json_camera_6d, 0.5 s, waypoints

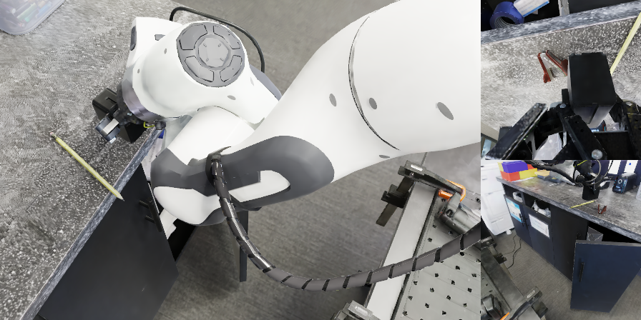R -186 -73 828, -46 10 88, -61 69 -39, 39. Camera 798, 0 -48 -88
{"arm": {"position": [-0.186, -0.073, 0.828], "rotation": [0.649, 0.718, 0.252, -0.610, 0.689, -0.393], "gripper": 0.039}}

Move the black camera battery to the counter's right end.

{"arm": {"position": [-0.136, -0.213, 0.911], "rotation": [0.224, 0.964, 0.147, -0.962, 0.243, -0.125], "gripper": 0.000}}
